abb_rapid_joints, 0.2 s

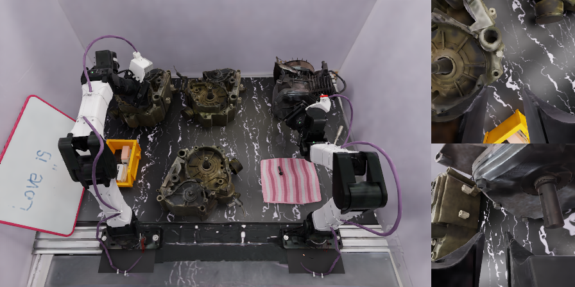R joints 3 90 38 36 -4 41, 444 -255 136, 96 10 -27, -10 -77 -63, 24. L joints 5 108 104 -54 28 37, 453 288 200, 52 -42 -74, -63 -77 0, 40. Camera -183 18 949, 51 0 -86, 0 -100 0
T_ROB_R: MoveAbsJ [2.6,89.8,37.5,36.3,-3.7,41.4], vmax, fine, tool0;
T_ROB_R: g_MoveTo 24.1;
T_ROB_L: MoveAbsJ [5.2,107.7,104.5,-54.4,27.7,37.3], vmax, fine, tool0;
T_ROB_L: g_MoveTo 40.0;

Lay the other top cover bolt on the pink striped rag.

T_ROB_R: MoveAbsJ [1.5,92.6,41.1,40.2,-4.7,43.7], vmax, fine, tool0;
T_ROB_L: g_MoveTo 40.5;
